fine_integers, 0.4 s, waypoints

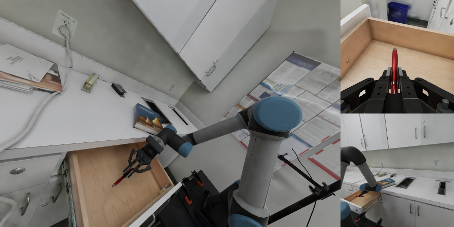R 389 377 -71, -24 75 -61, 95 31 0, 11. Camera 238 690 356, 46 -84 -29, -59 -54 60
38943,37716,-7060,-13606,-18752,-6744,1072

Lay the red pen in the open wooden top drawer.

37465,37317,-13258,-13743,-18721,-6735,0
